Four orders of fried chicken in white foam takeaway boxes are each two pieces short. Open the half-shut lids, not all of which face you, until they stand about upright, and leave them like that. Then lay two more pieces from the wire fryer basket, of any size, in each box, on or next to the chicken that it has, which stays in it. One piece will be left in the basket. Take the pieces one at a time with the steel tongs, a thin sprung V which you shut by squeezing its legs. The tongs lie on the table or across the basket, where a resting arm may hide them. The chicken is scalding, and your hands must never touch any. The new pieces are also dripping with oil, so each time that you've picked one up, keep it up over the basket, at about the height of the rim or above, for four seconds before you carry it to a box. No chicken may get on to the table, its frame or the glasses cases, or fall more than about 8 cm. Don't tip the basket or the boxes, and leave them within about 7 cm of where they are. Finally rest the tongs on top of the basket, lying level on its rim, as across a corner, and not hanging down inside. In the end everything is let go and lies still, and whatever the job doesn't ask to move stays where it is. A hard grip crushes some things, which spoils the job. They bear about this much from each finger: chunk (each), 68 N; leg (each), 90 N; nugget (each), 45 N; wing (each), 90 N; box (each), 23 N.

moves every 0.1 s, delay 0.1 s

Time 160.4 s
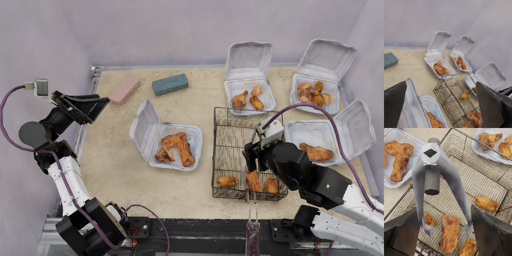C560 R537686341459542581589498545063 L429652367561487579560443444087

R504507502
R505510502
R506511502
R505509502
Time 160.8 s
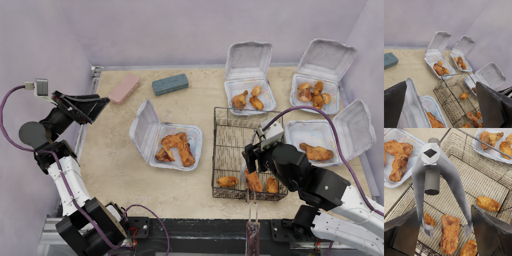C560 R537688341459541581589499546063 L429652367561487579560443444087

R505505502
R505502503
R505502502
R505502502
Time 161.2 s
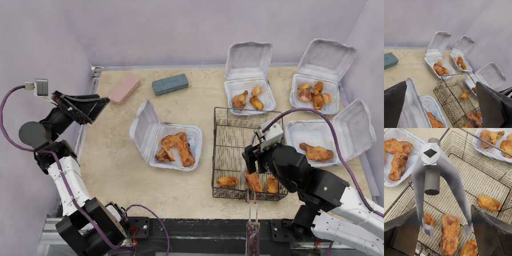C560 R537689341459541581589499546063 L429652367561487579560443444087

R505502502
R505502502
R504502502
R503502501
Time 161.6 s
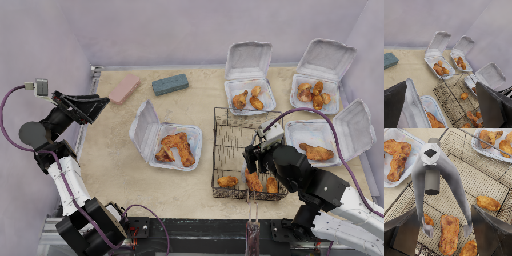C560 R538689341460541582589499545063 L429652367561487579560443444087

R502501500
hold
hold
hold
hold
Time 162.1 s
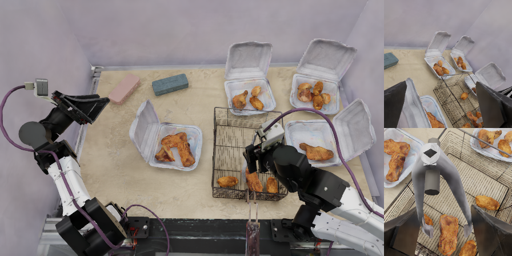C560 R538689341460541582590499544063 L429652367561487579560443444087

hold
hold
hold
hold
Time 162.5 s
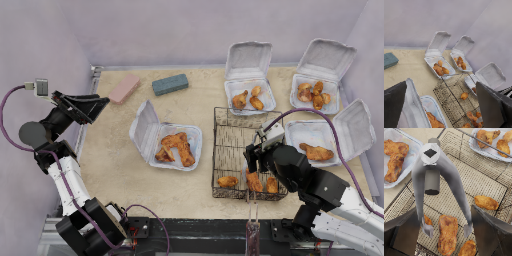C560 R539689341461541583590498543063 L429652367561487579560443444087

R499508498
R498515496
R499520496
R498517497
R497510500501501503500
R496504502502501504500
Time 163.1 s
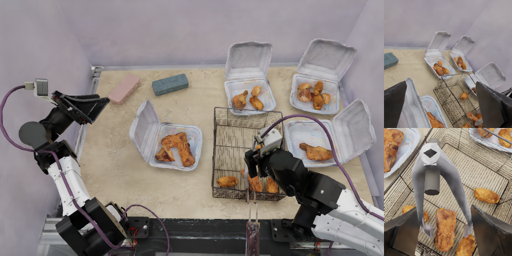C560 R540697340463544582590496543063 L429652367561487579560443444087

R495503502502501504500
R495503501502500504500
R495503501502500504500
R496501501502500504500
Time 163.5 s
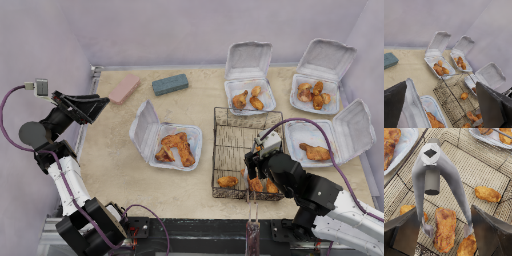C560 R540700340463544582590496543063 L429652367561487579560443444087

R495500501502500504500
R495499501502500503500
R495498501501500503500
R496497501501500503500
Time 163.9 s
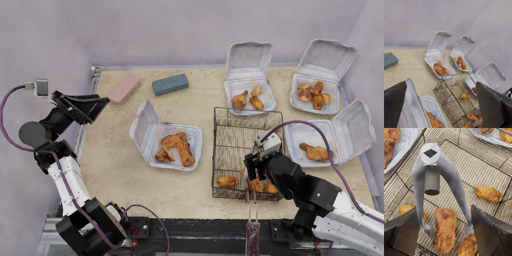C560 R540702340463543582590496543063 L429652367561487579560443444087

R496496501501500503500
R496496501501500503500
R496496501501500503500
R496496502501500503500
R496496501501500503500
R497498501
